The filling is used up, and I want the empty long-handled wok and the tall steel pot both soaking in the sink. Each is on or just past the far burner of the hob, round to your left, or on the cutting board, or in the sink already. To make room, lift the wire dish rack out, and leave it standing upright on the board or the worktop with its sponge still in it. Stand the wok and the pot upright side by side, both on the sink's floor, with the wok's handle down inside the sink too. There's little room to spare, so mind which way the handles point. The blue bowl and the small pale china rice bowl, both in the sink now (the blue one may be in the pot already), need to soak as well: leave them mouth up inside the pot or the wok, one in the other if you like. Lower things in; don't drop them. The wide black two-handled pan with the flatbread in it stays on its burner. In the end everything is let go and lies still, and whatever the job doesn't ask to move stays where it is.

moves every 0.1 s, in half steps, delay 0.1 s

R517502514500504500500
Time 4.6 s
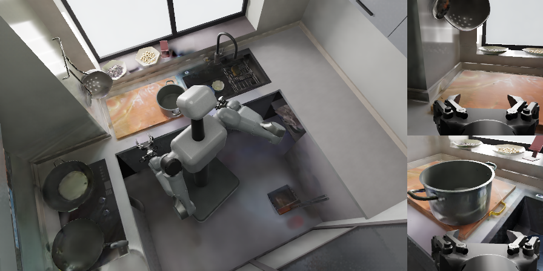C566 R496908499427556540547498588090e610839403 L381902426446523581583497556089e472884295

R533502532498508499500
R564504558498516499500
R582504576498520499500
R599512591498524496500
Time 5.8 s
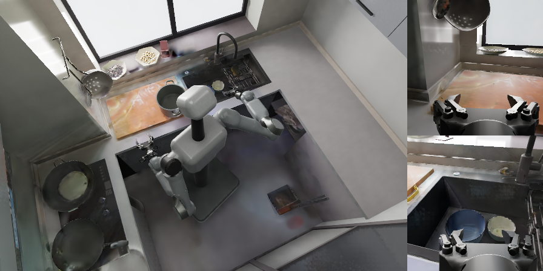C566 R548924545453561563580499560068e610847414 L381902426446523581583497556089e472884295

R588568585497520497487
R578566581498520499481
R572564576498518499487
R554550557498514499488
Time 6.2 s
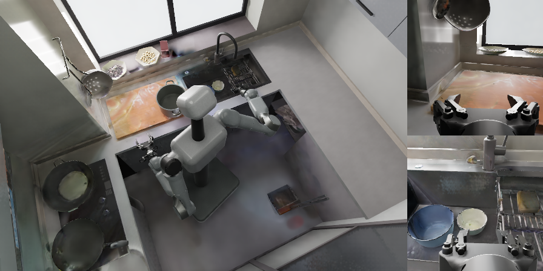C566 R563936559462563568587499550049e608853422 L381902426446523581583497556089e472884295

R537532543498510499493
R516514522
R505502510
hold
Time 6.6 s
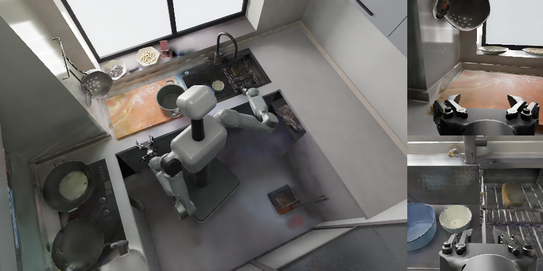C566 R570942565466564569590499544040e606856429 L381902426446523581583497556089e472884295

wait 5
R493512515
R482524530
R474540549
R467550562
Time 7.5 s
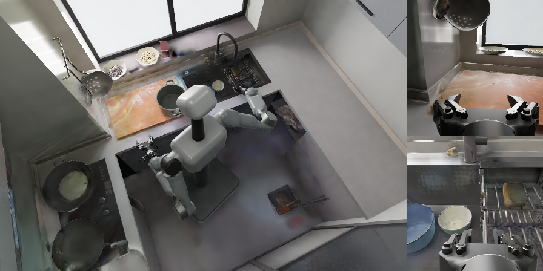C566 R567947571466564569590500544040e604859435 L381902426446523581583497556089e472884295

R473546556
R478532547
R489516525501500498460
R495504509502500501460
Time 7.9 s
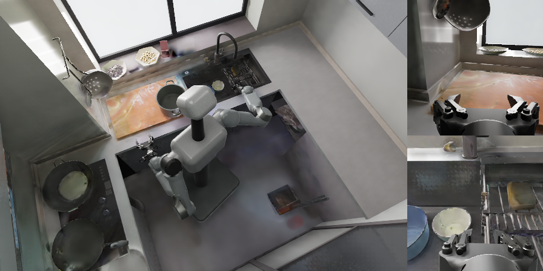C566 R563954579466564569590499544034e599863443 L381902426446523581583497556089e472884295

R500500500500500500472
R501502498500500500490
R500502497500500500490
R500502497500500500490
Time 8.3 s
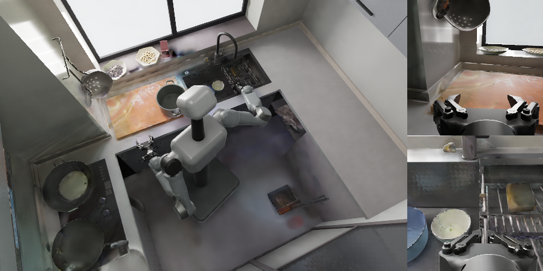C566 R563954580466563570590499544011e599863444 L381902426446523581583497556089e472884295

R509488502
R518476507
R533452520
R540434530
R542436531
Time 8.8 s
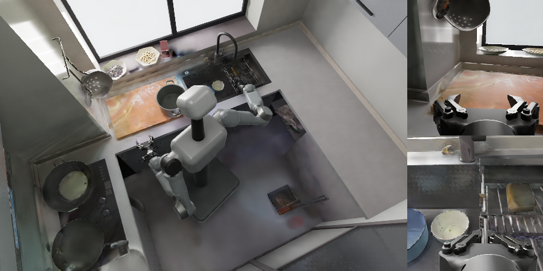C566 R566950580465564568589500545011e600861444 L381902426446523581583497556089e472884295

R533448526
R517468517
R507480514
R501488508
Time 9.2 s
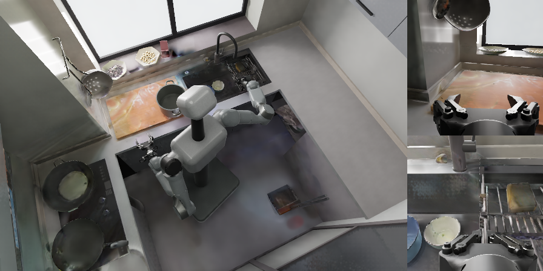C566 R572943583466564569590500544011e602857445 L381902426446523581583497556089e472884295

R499488510
R499490507
R498492506
R499494504
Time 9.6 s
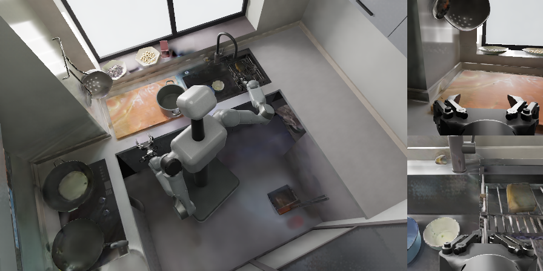C566 R572942584467564569590499544011e602857446 L381902426446523581583497556089e472884295

R497496503
hold
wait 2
R500482500
R500466500
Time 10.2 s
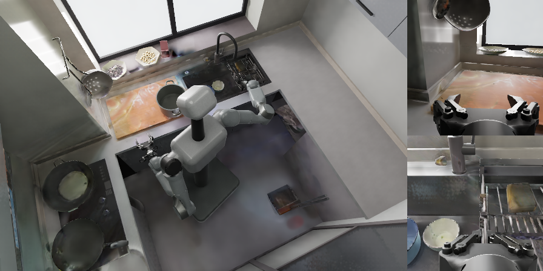C566 R572941584466564569590499544011e603856445 L381902426446523581583497556089e472884295

R510440501500502500490
R518424500498504499490
R553424503501512498490
R580436503501520498490
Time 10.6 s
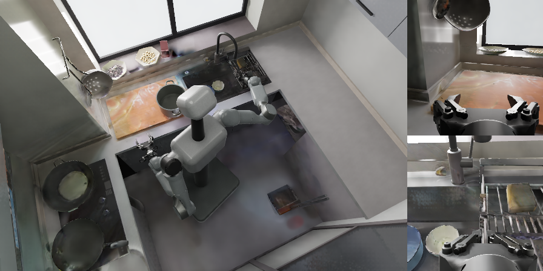C566 R574928585468563570591499542011e605853443 L381902426446523581583497556089e472884295

R619466500498530499490e515478476
R638486500498534499490e513478485
R650502501497532497490
R650504501498532499490
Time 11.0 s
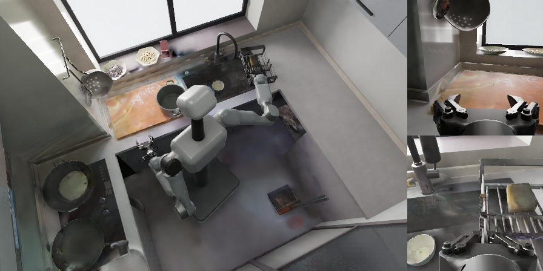C566 R596921586483563575597499523011e607850440 L381902426446523581583497556089e472884295

R650506501498530499490
R648506501500528500490e504480517
R645504504500526500490e505472528
R648504504497522497490
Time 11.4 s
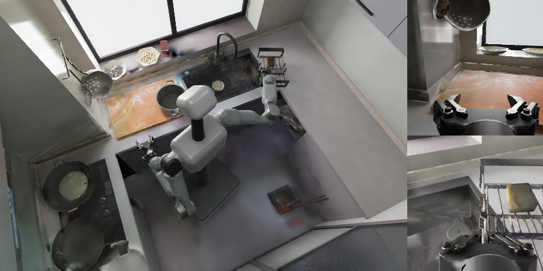C566 R629921587500563578600500501011e607848443 L381902426446523581583497556089e472884295

R636506502497518497490
R625504503497518497490
R591514502498512499490
R567522505498508499490
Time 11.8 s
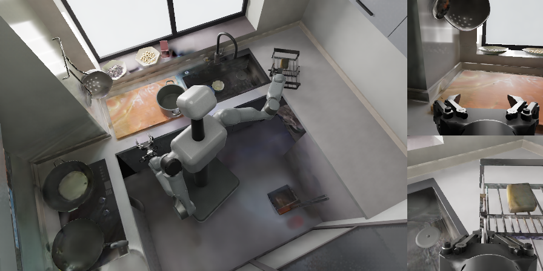C566 R651922588508564577600499490011e606845450 L381902426446523581583497556089e472884295

R534542500
R517552499
R501548498
R503536497
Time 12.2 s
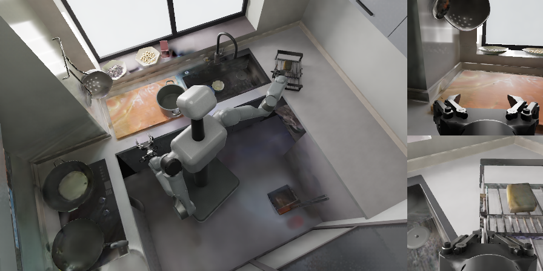C566 R657930588510564576599499488011e603847457 L381902426446523581583497556089e472884295

R501518498500502500530
R500508497500500500530
R501508493497500500524
R505512488496502499507
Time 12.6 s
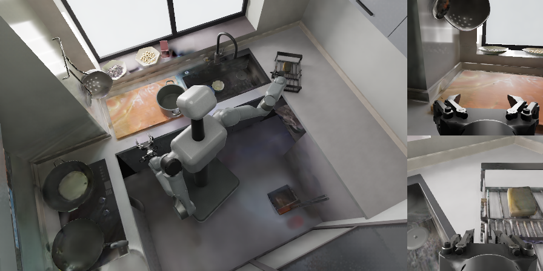C566 R656931589510563577599499488036e601849458 L381902426446523581583497556089e472884295

R505512488
R503514487
R506512487
R505510491
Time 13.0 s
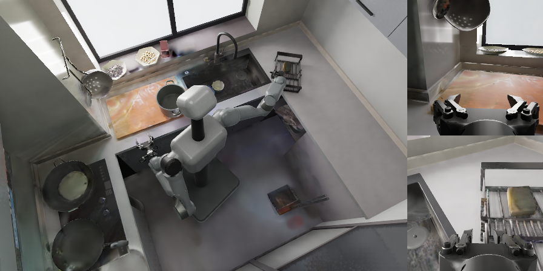C566 R657931589511563577599498487039e601849458 L381902426446523581583497556089e472884295

R502506494
hold
hold
hold
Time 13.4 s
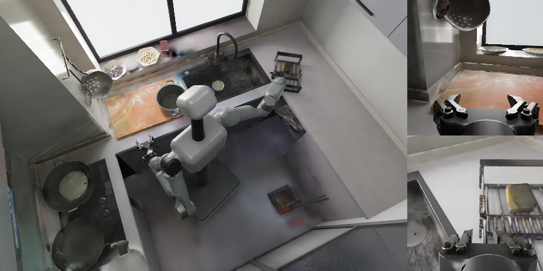C566 R657932588511564576599498487039e602849456 L381902426446523581583497556089e472884295

hold
R497486485
R493472468
R493452444
R492438427
R495430445
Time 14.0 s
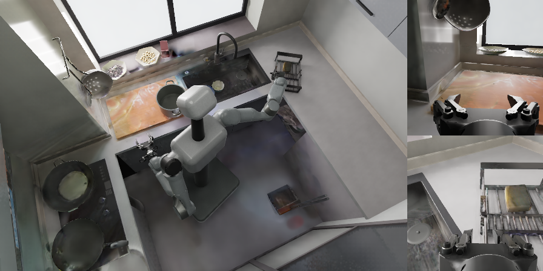C566 R655925581511564576599498487039e607846446 L381902426446523581583497556089e472884295

R497432470
R462442488500496500500
R430456492500494500500e515466465
R393468492500490500500e513466461
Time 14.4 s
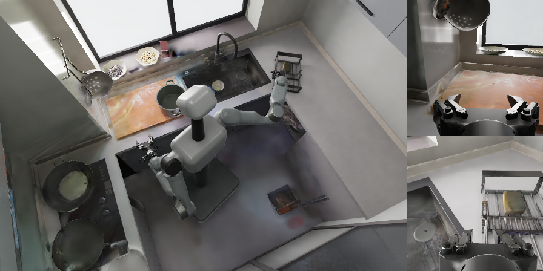C566 R648912575510564576599499488039e611841433 L381902426446523581583497556089e472884295

R373478485497488497500
R360484484496488499500
R356484486497488500500e506474481
R355484488497488500500e508464494
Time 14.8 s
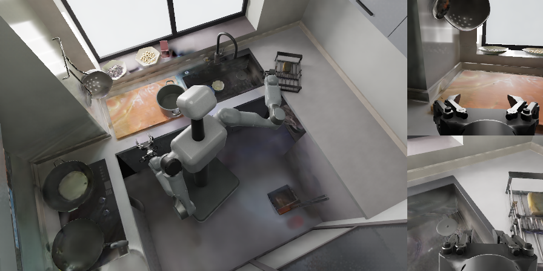C566 R626909572507566575600497494039e613838428 L381902426446523581583497556089e472884295

R356490483496486499500
R353490486496486499500
R353488486497486500500e504468522
R349486488497486500500e505456534
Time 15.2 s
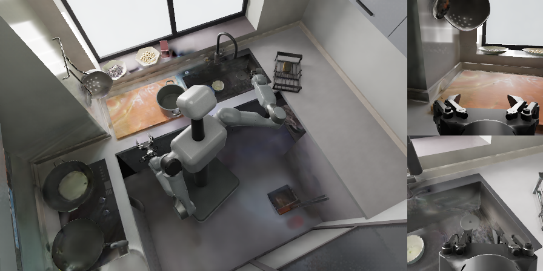C566 R595905569501567574600497502039e614833428 L381902426446523581583497556089e472884295

R353492481494486498500
R350486481496484499500
R350486478496484499500e495474551
R351486474497484500500e494468559
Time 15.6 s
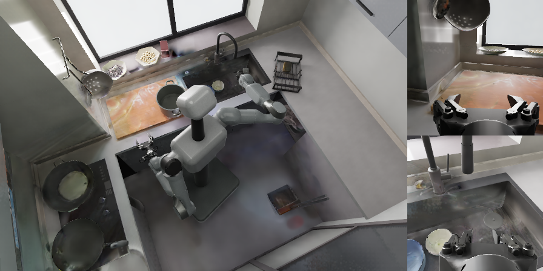C566 R568903565496570571599496510039e613828436 L381902426446523581583497556089e472884295

R352486469496484499500
R356486462496484499500
R351484461496482499500
R354486455494482500500e477484575
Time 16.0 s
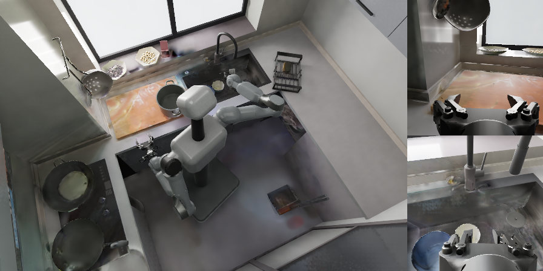C566 R544901558492572569598494518039e611825446 L381902426446523581583497556089e472884295

R353484452496480502500e472482581
R360484447496480499500
R361486443494480498500
R360484439496480499500
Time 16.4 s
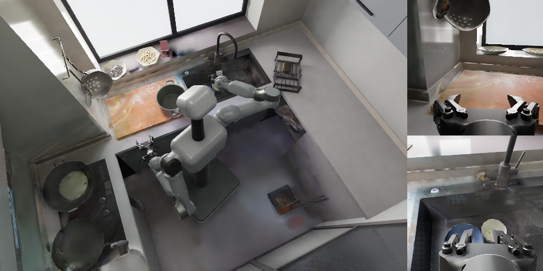C566 R518898548485575564596495529039e606823461 L381902426446523581583497556089e472884295

R359482436496480499500
R363484429494478500500
R364482427494476500500
R368482423496478499500
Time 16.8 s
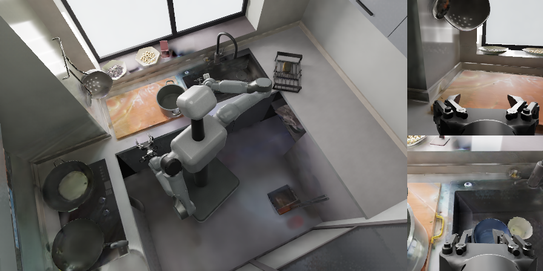C566 R490896533478579557591495542039e591820481 L381902426446523581583497556089e472884295

R370480421496478499500
R371482414494476498500
R375482415496476499500
R375482412494476500500
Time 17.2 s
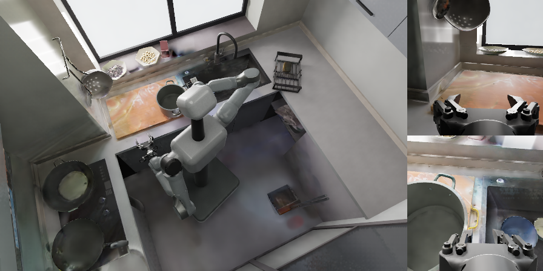C566 R470893519473581552585496552039e575817495 L381902426446523581583497556089e472884295

R378482412493478499500
R378482415496478499496e357450548
R376482414496478499500e354442534
R379486416497478497500
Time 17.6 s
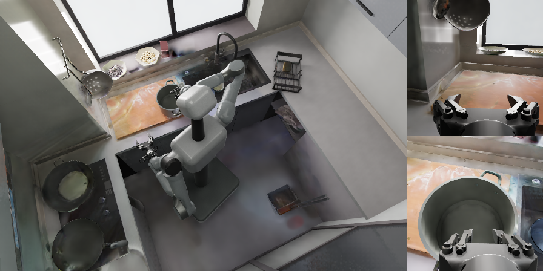C566 R447891502467584543577499563038e550811506 L381902426446523581583497556089e472884295

R378492415496478499500
R390508426496480499500
R406522440496484499500e392480493
R442538466497490497500e429488494
